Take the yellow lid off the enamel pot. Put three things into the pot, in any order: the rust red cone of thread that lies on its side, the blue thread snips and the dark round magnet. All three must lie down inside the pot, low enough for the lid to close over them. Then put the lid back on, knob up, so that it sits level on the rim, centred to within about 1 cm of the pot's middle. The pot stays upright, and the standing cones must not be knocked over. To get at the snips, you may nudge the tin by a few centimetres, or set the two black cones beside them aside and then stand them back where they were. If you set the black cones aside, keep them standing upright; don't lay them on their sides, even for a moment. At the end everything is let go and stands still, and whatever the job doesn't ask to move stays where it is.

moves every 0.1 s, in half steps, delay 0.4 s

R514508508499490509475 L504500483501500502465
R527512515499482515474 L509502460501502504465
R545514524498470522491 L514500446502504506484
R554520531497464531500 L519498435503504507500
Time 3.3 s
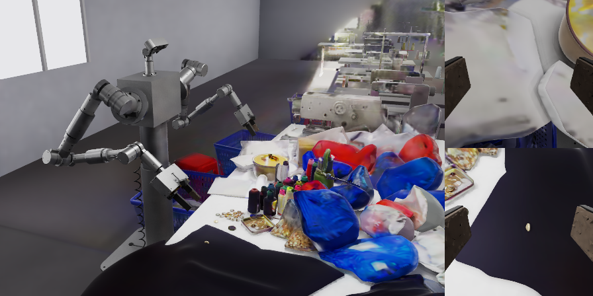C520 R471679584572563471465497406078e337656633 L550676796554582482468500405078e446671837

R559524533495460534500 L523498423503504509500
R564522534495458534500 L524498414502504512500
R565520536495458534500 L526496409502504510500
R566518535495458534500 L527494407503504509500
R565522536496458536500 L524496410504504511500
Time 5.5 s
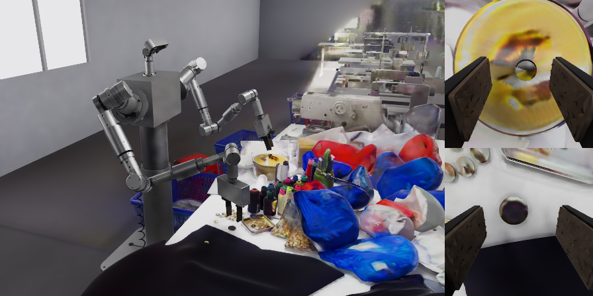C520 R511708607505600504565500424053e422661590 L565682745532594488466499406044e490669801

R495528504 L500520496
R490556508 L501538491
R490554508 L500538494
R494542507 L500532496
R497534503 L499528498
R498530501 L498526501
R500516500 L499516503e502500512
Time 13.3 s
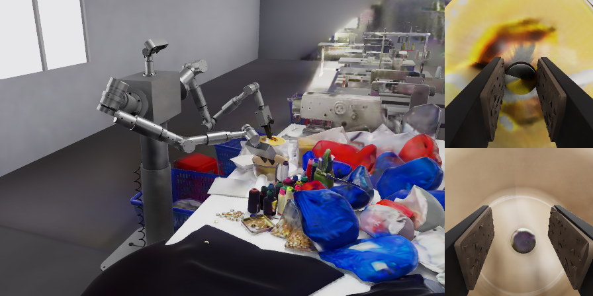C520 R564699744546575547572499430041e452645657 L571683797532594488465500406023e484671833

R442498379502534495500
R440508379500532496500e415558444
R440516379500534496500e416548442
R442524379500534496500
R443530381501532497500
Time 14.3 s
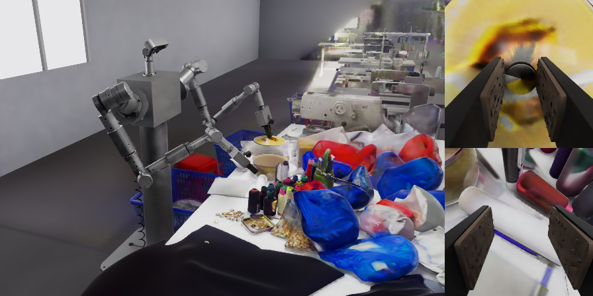C520 R536692685571569514522498402041e407673636 L571683797532594488465500406023e484671833

R439532382501534497500
R445532388501532497500
R450532395500530496500e422486514
R485542425499518498500e464492511
R519552453500508500500
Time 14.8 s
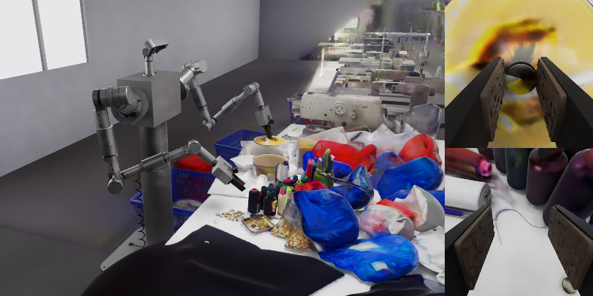C520 R521700654575566492490499400041e383675632 L571683797532594488465500406023e484671833

R535544474
R537540486
R523522493
R506502498
hold
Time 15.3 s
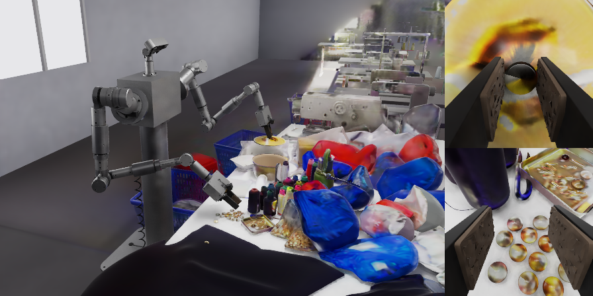C520 R519711636574564480475499403041e373674632 L571683797532594488465500406023e484671833

hold
hold
hold
R516506496500502500486
R531510493500504500486
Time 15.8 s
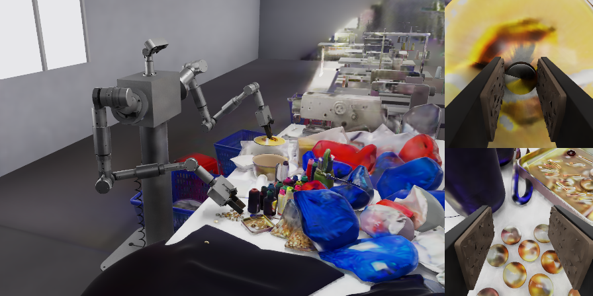C520 R522714635574564480475499403041e378674632 L571683797532594488465500406023e484671833

R534512489500504500495
R534510489
R529510491
R521508494
R519508495
R519506495
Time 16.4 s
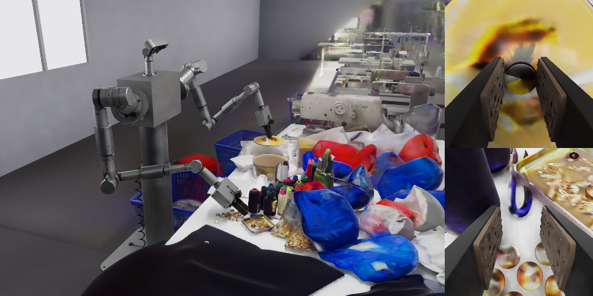C520 R528716633573564479473499404028e383675632 L571683797532594488465500406023e484671833

R512502498
hold
hold
hold
R500500500500502500473
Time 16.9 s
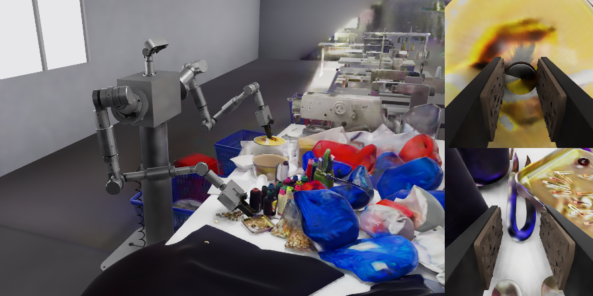C520 R533718632574564479473499404028e387675631 L571683797532594488465500406023e484671833

R500500500500502500473
R499500498500500500479
R499502498500500500479
R500500500500500500479
R491490505501500508490
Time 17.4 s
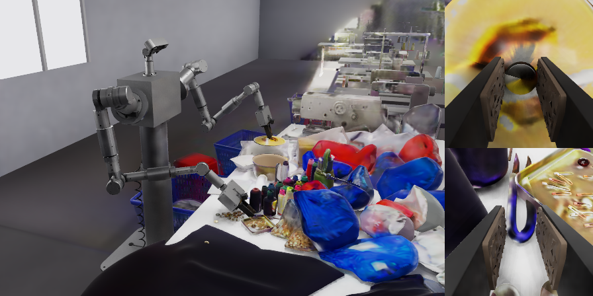C520 R533718631574564478472500404022e388675631 L571683797532594488465500406023e484671833

R481484507504500516490
R476484509505500513490
R473484512503500507490
R468482512
R466482511501500502490
R459464511
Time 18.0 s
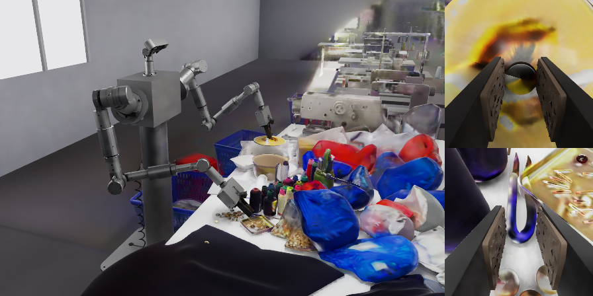C520 R531716632569570479472499404022e389675631 L571683797532594488465500406023e484671833

R452446509
R456420508500496500490
R462402506499492498490
R484398532499484496490
R503396561499476496490
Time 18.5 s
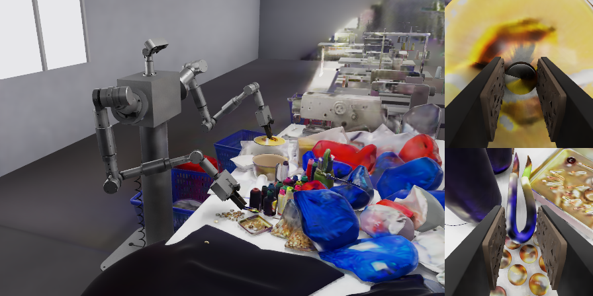C520 R520706636567571480472500404022e385675633 L571683797532594488465500406023e484671833

R528438592498468501490
R550476616500464504490
R555488625500464506490e585494528
R558486626498464505490e590490528
R558488626498464505490
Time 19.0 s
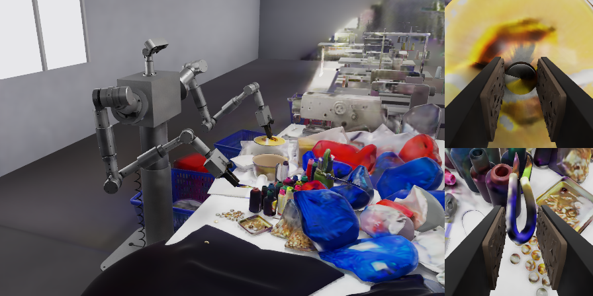C520 R516684645570571489487498401022e387675634 L571683797532594488465500406023e484671833

R558488626500464504490
R555492625500464504490
R555496625498464505490
R557500624498464505490e602460509
R555502625500464504490e601452507
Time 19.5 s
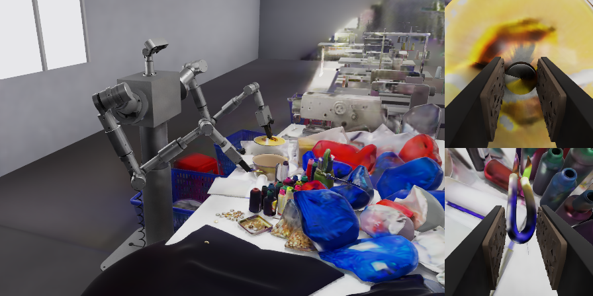C520 R533681681565575514524497403022e413671640 L571683797532594488465500406023e484671833

R557502624498464505490
R555504625498464505490
R553502619500466504490
R548502610500468504490
R538500586499476503490
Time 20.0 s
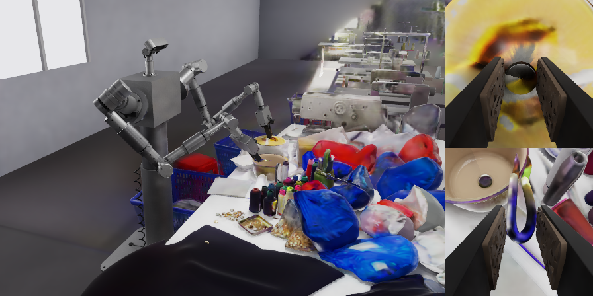C520 R546682711553579531553498415022e435662645 L571683797532594488465500406023e484671833

R527502560499484503490
R514496531500490500490
R497500514
R497500503
hold
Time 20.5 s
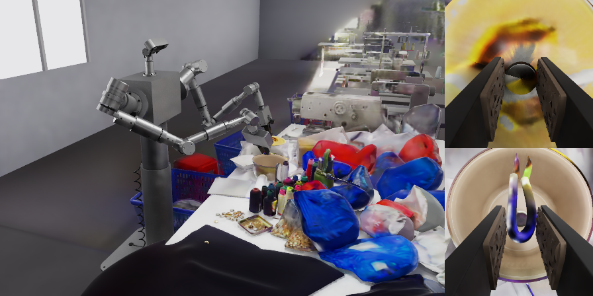C520 R560684739540581543575498434022e454644656 L571683797532594488465500406023e484671833

R499526496499500503490
R496554495497500503490
R497566497
R499568498
R497566499
R497562499
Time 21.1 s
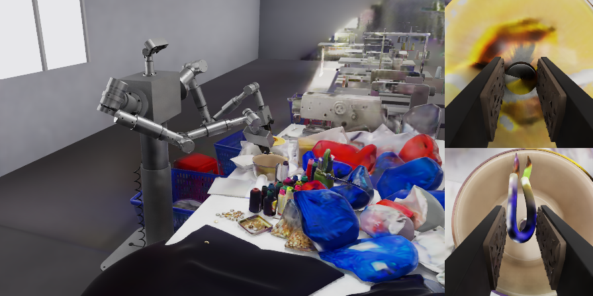C520 R559688741537582544576500435022e453641662 L571683797532594488465500406023e484671833

R500548500
R500538500
R500520500
hold
hold
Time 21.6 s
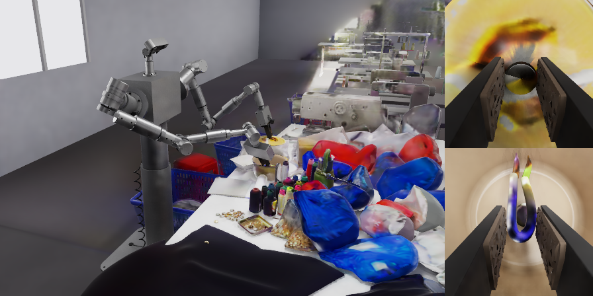C520 R559705740537582543576499435022e452643661 L571683797532594488465500406023e484671833

hold
R500500500500500500514
R500500500500500500514
R500498500500500500507
hold
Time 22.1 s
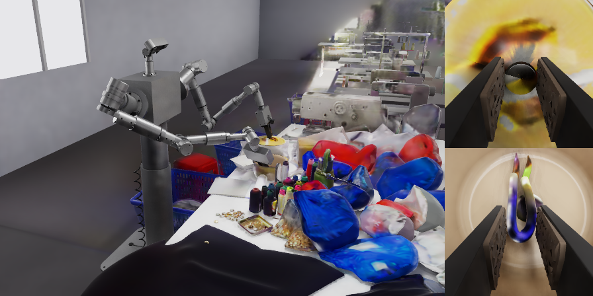C520 R559709740537582543576500435022e452643661 L571683797532594488465500406023e484671833

hold
hold
R497472497
R496442495
R493426477496498500500
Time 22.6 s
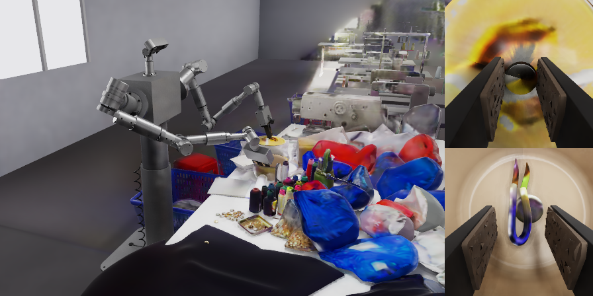C520 R559708740537582543576500435036e452643661 L571683797532594488465500406023e484671833

R486422458489496500500
R484454416473490502500
R479486382458482503500e520504452
R492500369458482501500e527500445
R503502366460482502500
R517500368460484502500
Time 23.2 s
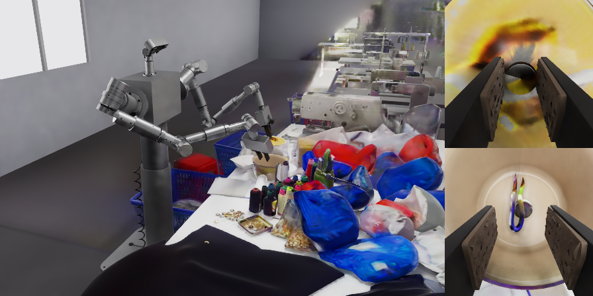C520 R556692734535585539579495438036e452644659 L571683797532594488465500406023e484671833

R526500371462486501500
R529514400470488500500
R527532424479492501500
R518544463490496502500
R515552488e491504516
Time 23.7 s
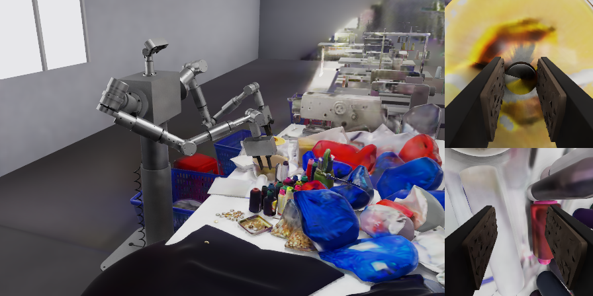C520 R556692699529595509588477458036e458643647 L571683797532594488465500406023e484671833

R506530500e491506516
R499508503
hold
hold
hold
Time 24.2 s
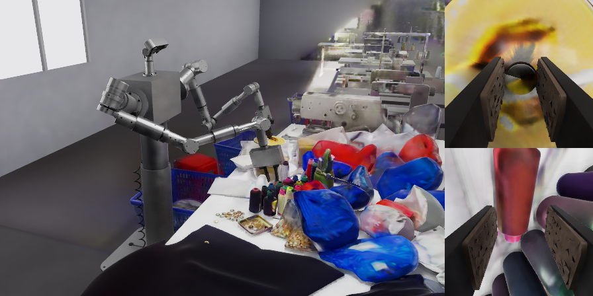C520 R562702685529596498590472466036e461641644 L571683797532594488465500406023e484671833

R501510504500504500519
R504518505500510500519
R506522504500510500500
R508524504500508500500
R508532504
R510538505e492496524
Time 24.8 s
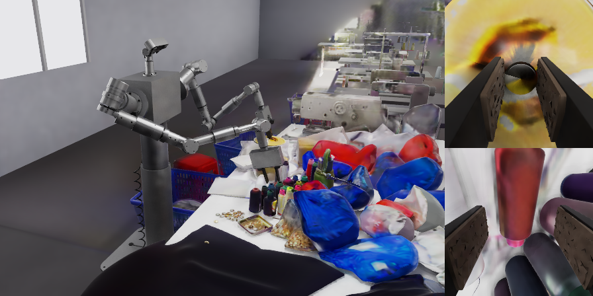C520 R562705686528596497589473463055e460640647 L571683797532594488465500406023e484671833

R511540500e494494524
R510538498
R504522500
R501504504
hold
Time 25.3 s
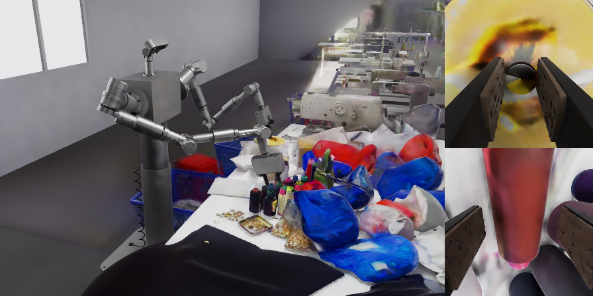C520 R564712686529596496587472459055e459639653 L571683797532594488465500406023e484671833

Re504502492
Re503502490
Re503502490
R500500500500500500460
R500500500500500500460
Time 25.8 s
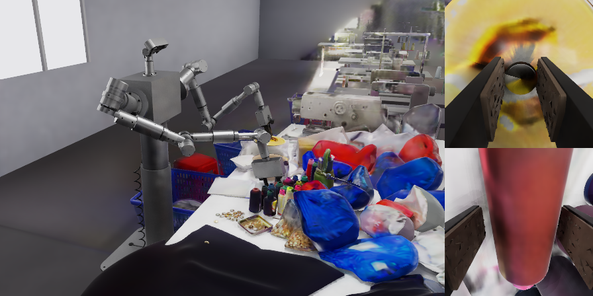C520 R565716686529596496587472459055e458638656 L571683797532594488465500406023e484671833

R500500500500500500460
R500500500500500500460
R500500500500500500460
R490478497
R483454496
